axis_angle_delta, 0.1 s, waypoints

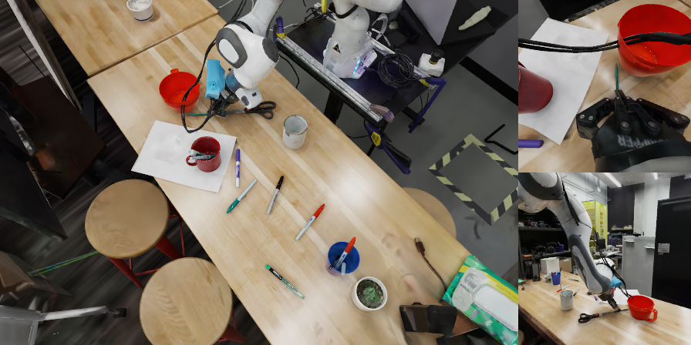R 538 -118 15, 45 -36 -82, -64 -77 -1, 5. Camera 886 531 962, -30 -34 -89, -75 66 0

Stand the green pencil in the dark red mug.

position: 2.6 -0.2 1.1; rotation: -0.67 -0.07 0.74 1.1; gripper: 0.0
